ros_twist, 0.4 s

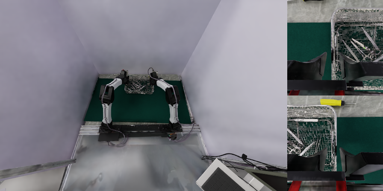R 520 -148 80, 67 -3 -74, -4 -100 0, 44. L 538 186 72, 65 -3 -76, -4 -100 0, 43. Camera -173 5 965, 51 -3 -86, -2 -100 3

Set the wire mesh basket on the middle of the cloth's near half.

right_twist: {linear: {x: 0.001, y: -0.002, z: 0.002}, angular: {x: 0.00, y: 0.00, z: 0.00}}
right_gripper: {position: 0.036}
left_twist: {linear: {x: 0.000, y: 0.000, z: 0.001}, angular: {x: 0.00, y: 0.01, z: 0.00}}
left_gripper: {position: 0.036}
